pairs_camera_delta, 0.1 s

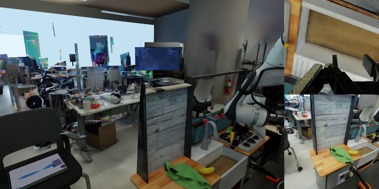R 547 301 957, -6 87 48, -57 36 -73, 46. Camera 636, 0 -97 -25

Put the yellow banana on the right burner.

position x=-27 y=-2 z=-28 rotation rx=-1.9 ry=-12.8 rz=-4.7 grip=-1
